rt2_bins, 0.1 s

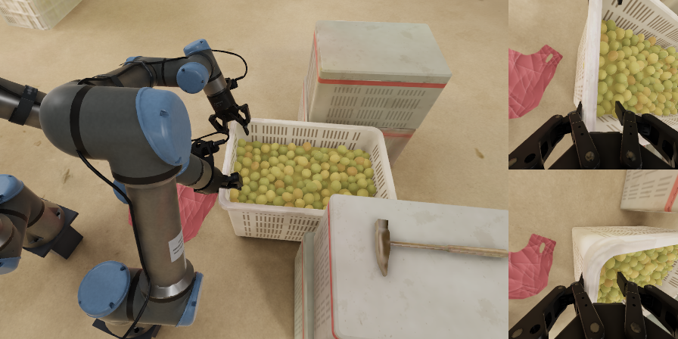R 591 -149 284, -3 -48 -88, 52 -76 40, 57. L 397 -257 290, 46 -14 -88, 52 -76 39, 57. Camera 42 -585 1073, 48 32 -82, 56 -83 0

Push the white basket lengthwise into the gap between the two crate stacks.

0 129 127 128 128 128 128 91 128 127 128 128 128 128 91
